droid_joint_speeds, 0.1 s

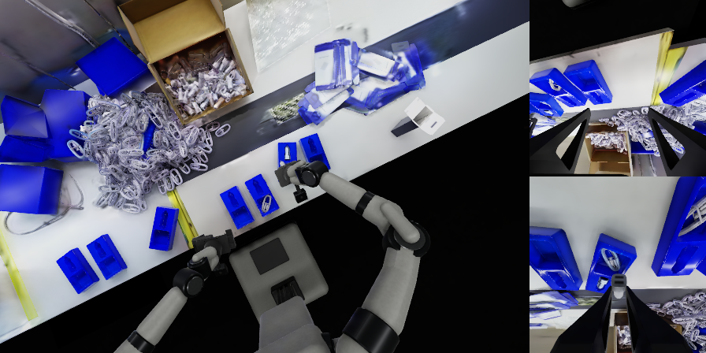R joints -56 55 -69 -90 -69 -41 -36, 456 -240 98, 25 -1 -97, 2 100 0, 20. L joints -71 55 -93 -119 -69 -19 -45, 358 95 138, 36 -9 -93, 21 98 -1, 89. Camera 380 -109 1079, 10 -5 -99, -44 -90 0

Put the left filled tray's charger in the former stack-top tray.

[-0.01, -0.06, -0.06, -0.14, 0.08, 0.09, -0.12, 0.82, -0.08, 0.23, -0.04, -0.02, -0.12, -0.11, 0.17, 0.00]
